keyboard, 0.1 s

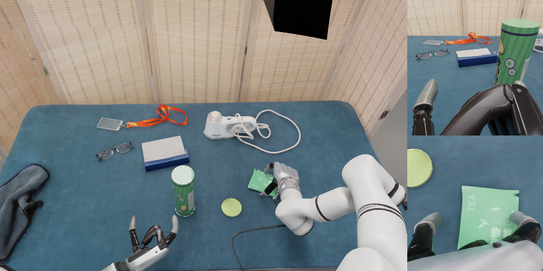R 225 907 555, -41 91 9, 30 4 95, 92, tips 13 73 141, 7 152 156, -7 76 90, -25 81 80, -43 81 72. L -124 789 370, -3 18 98, 100 0 3, 94, tips 17 68 142, 28 151 151, 30 76 89, 42 82 72, 60 82 66. Camera 937, 1 76 65, 100 -2 0

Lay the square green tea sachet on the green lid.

R> a1 z6 L> z4
